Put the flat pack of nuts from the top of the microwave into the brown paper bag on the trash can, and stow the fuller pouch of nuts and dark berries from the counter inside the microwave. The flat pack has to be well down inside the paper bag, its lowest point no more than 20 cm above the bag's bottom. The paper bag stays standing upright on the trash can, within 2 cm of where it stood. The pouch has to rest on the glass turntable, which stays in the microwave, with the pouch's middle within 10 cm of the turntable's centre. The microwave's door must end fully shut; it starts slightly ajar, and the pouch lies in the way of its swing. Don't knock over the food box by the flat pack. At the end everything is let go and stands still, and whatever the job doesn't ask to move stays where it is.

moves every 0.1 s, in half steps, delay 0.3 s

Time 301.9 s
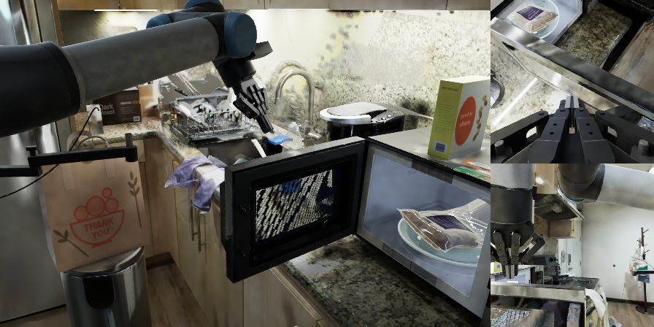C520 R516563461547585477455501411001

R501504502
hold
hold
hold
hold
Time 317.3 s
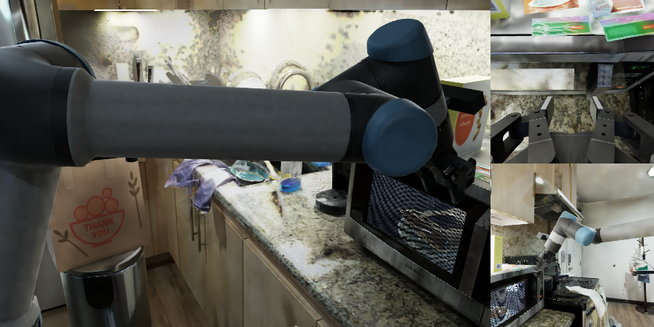C520 R588575402547585524545500411045

done
